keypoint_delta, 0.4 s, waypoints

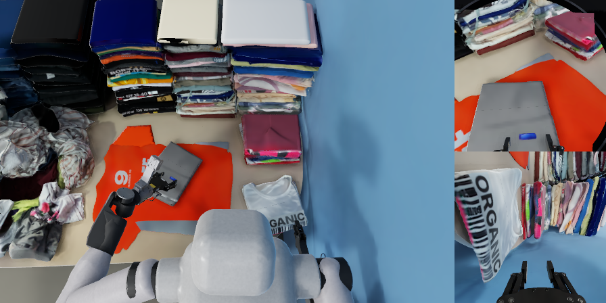R 271 1125 226, -11 23 97, -2 -97 23, 31. L -238 1164 431, 39 71 59, 83 0 -56, 59. Camera 1252, 1 90 43, 100 -1 0

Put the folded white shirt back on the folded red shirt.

R505586503505557469500524503 L500500500504500497496500502
